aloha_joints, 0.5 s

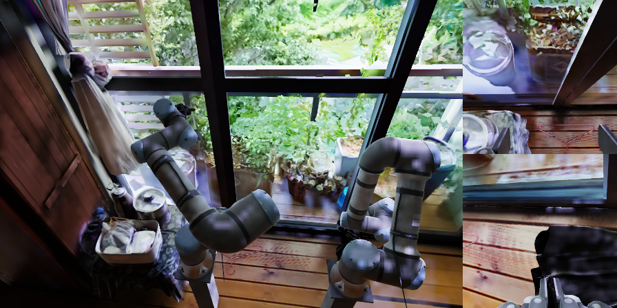R joints -99 -136 -143 16 115 -12, 365 -407 347, 17 40 -90, 10 -92 -39, 9. L joints -44 -54 -111 -86 70 42, 374 394 910, 46 -1 -89, 1 -100 2, 88. Camera -560 -2 1703, 73 16 -67, 15 -99 -7
[-0.760, -0.940, -1.936, -1.506, 1.222, 0.732, 1.00, -1.729, -2.376, -2.494, 0.277, 2.006, -0.205, 0.11]

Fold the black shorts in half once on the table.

[-0.760, -0.940, -1.936, -1.506, 1.222, 0.732, 1.00, -2.067, -2.327, -2.265, -0.354, 2.344, -0.620, 0.00]
